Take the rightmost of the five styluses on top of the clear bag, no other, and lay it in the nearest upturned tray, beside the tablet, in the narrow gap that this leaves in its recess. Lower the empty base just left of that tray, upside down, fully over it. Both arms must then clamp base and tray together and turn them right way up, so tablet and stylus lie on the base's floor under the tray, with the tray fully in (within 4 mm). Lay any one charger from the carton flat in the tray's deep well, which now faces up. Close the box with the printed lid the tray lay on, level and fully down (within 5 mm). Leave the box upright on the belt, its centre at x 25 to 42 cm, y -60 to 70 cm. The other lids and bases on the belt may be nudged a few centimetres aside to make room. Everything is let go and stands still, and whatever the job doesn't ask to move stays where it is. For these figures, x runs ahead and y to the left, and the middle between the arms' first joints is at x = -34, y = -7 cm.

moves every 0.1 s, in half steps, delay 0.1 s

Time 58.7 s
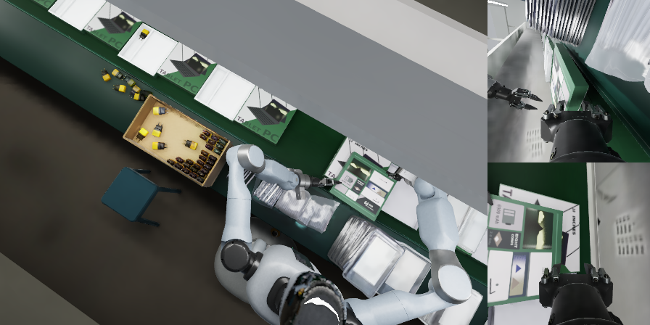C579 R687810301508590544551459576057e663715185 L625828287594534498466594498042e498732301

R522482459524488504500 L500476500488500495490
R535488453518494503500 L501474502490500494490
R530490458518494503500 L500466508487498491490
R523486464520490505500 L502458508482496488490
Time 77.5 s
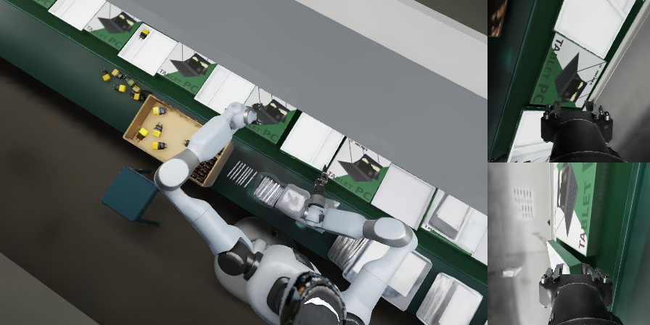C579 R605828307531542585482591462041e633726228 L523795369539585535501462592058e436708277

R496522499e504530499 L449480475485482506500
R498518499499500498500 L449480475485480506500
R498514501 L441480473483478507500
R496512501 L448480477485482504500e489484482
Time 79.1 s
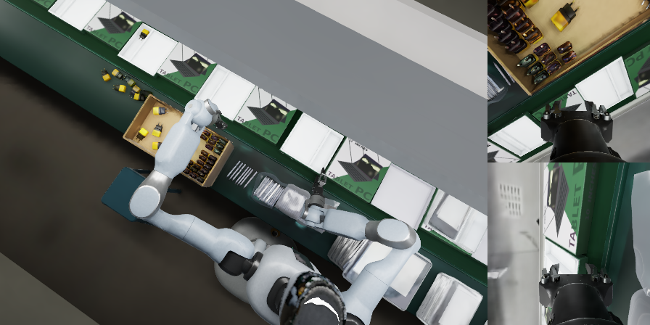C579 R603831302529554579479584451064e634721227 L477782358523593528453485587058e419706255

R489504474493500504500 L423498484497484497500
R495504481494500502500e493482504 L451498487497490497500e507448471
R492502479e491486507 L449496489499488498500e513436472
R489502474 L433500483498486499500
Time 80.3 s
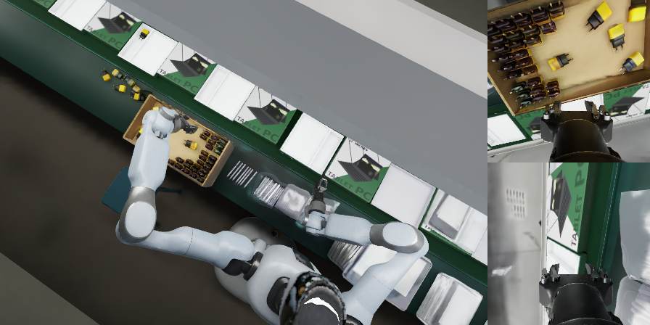C579 R600823294527558577477582447073e635710224 L442778352522592533428492569058e422685240

R522458490491502507529 L420502483497482497500
R512470492495502504511 L451498489497488497500
R518476491491502507500e492440479 L451496489497488497500e514480498
R528474490488504510500e491422467 L439496484496486495500e514478498
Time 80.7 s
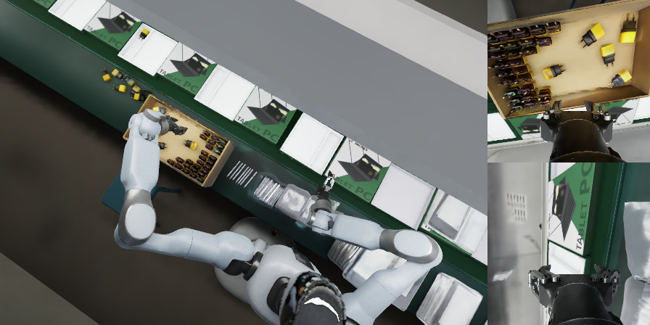C579 R604817293525564573472577443102e637699218 L430777351522591535421495561058e422682238

R543458496490504507500 L418498481498484499500
R529474494491502507500 L447498488498488499500
R531476493490504507500 L451498487497488497500
R537476490484506511500e495440458 L440500486496486495500
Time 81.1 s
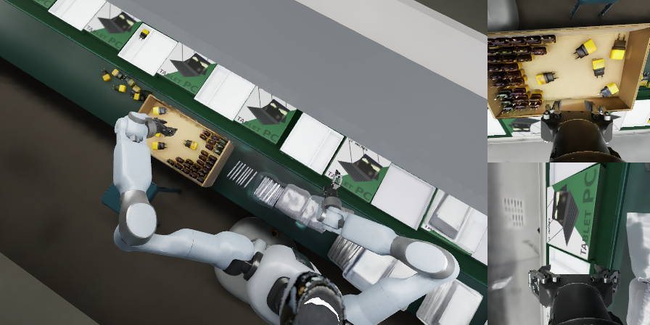C579 R610811292523570567467571438102e637687211 L417777349520591536416497554058e423681238

R545464498488506510500e489434453 L429502484497484497500e506496507
R535472499493504506500 L453502488499490496500e508494508
R528480494493504506500 L461508486498494499500
R523484494491504507500 L464514489498494499500
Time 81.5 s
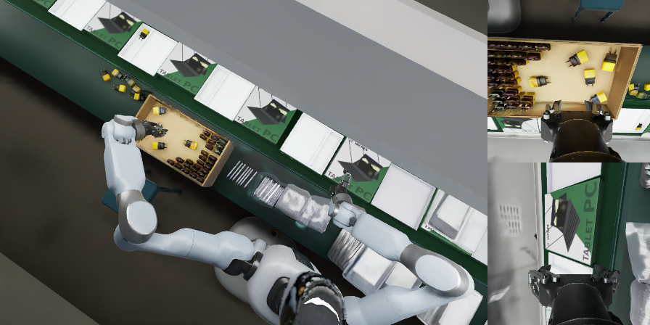C579 R617805292521576562461564434102e636678204 L406776347519591538411499546058e423681238

R526482497493504504500 L469516492
R520486497493502504500 L477514492498498499500
R515490496495502504500e487478489 L481508493498498499500
R514492498497502503500e486480494 L485508492
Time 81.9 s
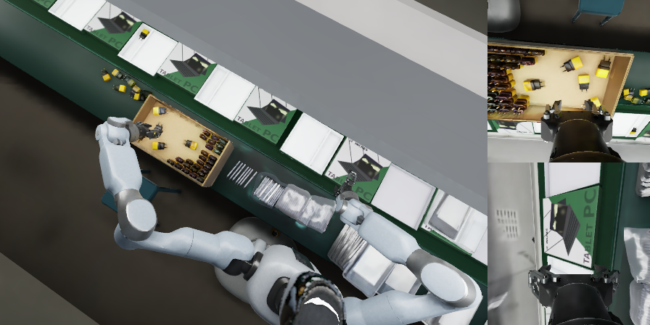C579 R621802292520579558458560432102e636675200 L400779346518591537410500543058e423683239

R511496495495502504500 L488508493498498499500
R509496495 L490510492
R510494497497502503500 L490510492
R509494493 L490510492498498499500
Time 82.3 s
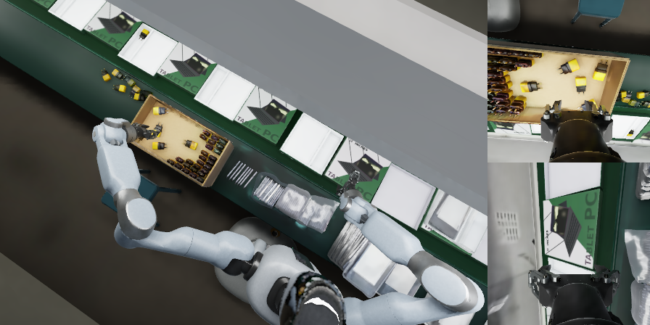C579 R623801292519581556457558431102e635673198 L397780346518591537409501542058e422684240

R505496496 L495506495
R501500496 L501504496
R498504494 L505504495
R498504494 L505504495
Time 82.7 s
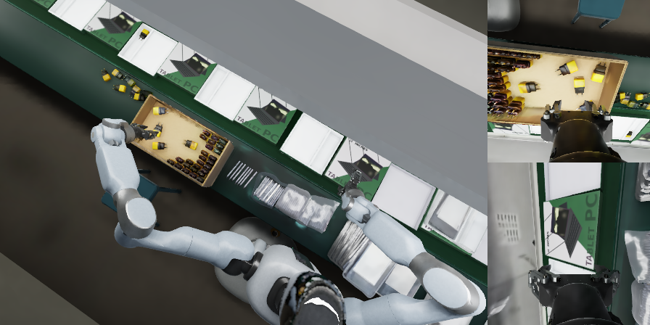C579 R624800292519581556456558431102e635672197 L396780346518591538409501541058e422684240

R499504496 L505504495
R499504496 L503502495
R499502496 L501502496
hold
hold
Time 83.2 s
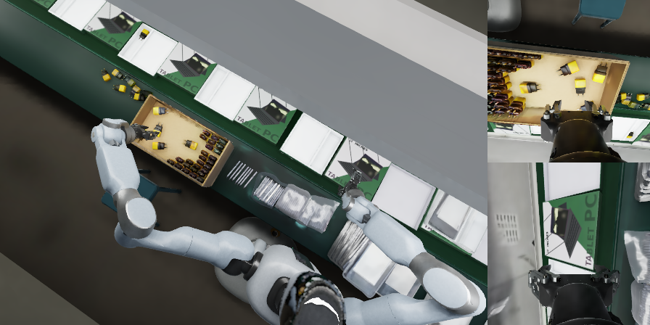C579 R624800292519581555456557431102e636672197 L397780345519591537409502541058e421686241

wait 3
R508502500500506506500 L486526502498496501500
R517504502501514512500 L471552502498492499500
R522502504501514510500 L471554502498492499500
R522504504501514512500 L477554508498494501500
R526502503502518514500 L480556518500494500500
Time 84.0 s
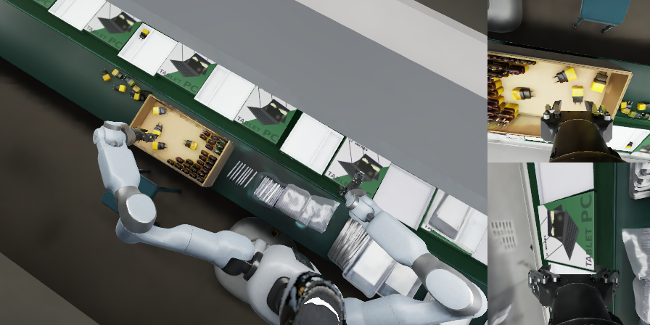C579 R627801292517583554446553435102e638673196 L392790346517592536407502537058e420690244

R519502503503514510500e505502495 L491544511
R518502503503514510500e501500498 L495536512e502516522
R524502504501516512500 L495536520502498501500e503518524
R533502505502520516500 L503548518
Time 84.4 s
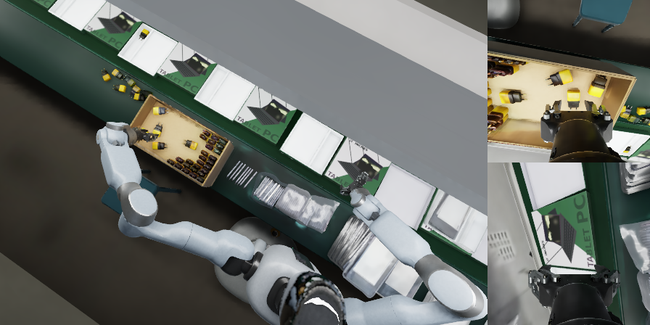C579 R631801292516583553434549442102e640675194 L390799348516592536406503535058e419695248

R532504504502522516500 L509542516
R532506502502522516500 L504526515
R530504504502520516500 L504522513
R530504504502522516500 L503514510500500500466
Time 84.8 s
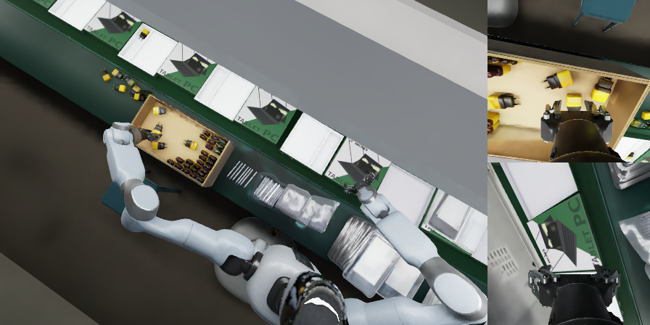C579 R637802292514585552421541454102e644678191 L392806350517592536406503535058e419699251

R529504507504522515500 L500506506500500500466
R529504507504520515500e512510490 L499500502500500500475
R530504504502520516500e510510491 L501500502500500500488
R532502502502520514500 L508472498500500500488
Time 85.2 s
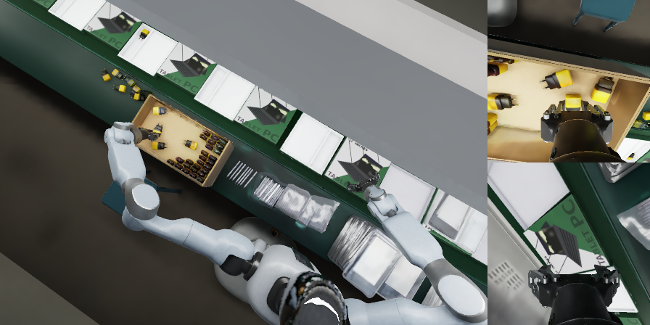C579 R643803293511585552410531468102e648681188 L392806351517592535406503535038e419698250

R530504502502520514500 L515442494502500499488
R519504503501514510500 L512442497
R519502503501512510500 L526450495e517454487
R521502502501514512500 L544452488e523446485
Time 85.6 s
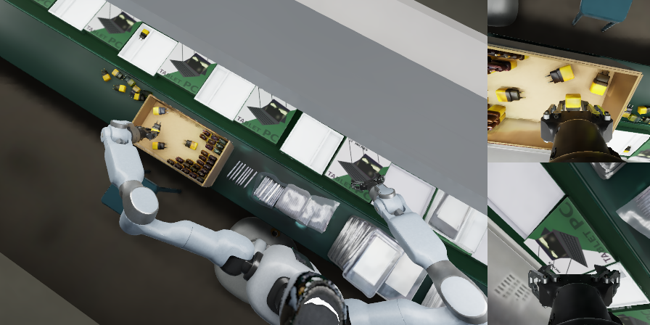C579 R647804293509585551405523478102e650683187 L396795349517592536406503535038e421691247

R523504502501514510500 L536454488
R519504501501514510500 L542462486498502501490
R517504502501514510500 L558466484
R521504500503514510500 L561456487
